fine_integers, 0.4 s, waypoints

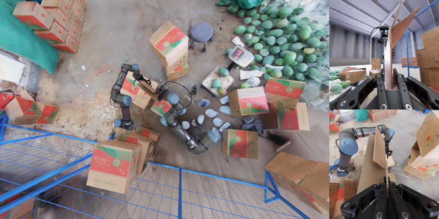R 398 -84 607, 27 53 -80, 88 -48 -1, 4. L 493 93 440, -48 -82 31, -87 50 -1, 34. Camera 137 -322 1641, 12 16 -98, 23 -97 -13
39791,-8415,60722,-23269,-13806,-7579,399,49291,9260,43958,6460,-11316,9045,3409

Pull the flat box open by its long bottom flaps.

39801,-8416,60712,-23258,-13813,-7560,5,52420,15338,42746,6585,-11325,9065,3440
